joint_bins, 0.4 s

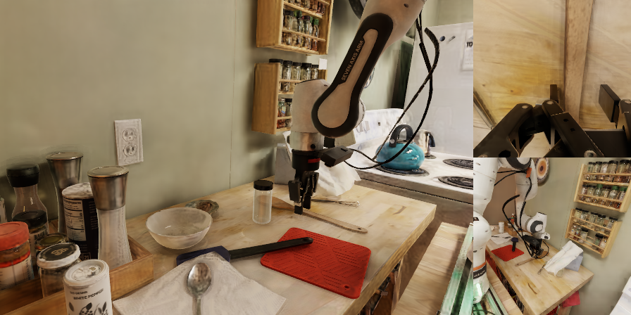R joints 1 11 8 -149 -4 160 7, 423 73 18, -3 0 -100, -8 100 0, 48. Camera 51 752 336, 66 -71 -23, -73 -69 3

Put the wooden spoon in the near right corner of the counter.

128 129 128 128 128 129 128 138
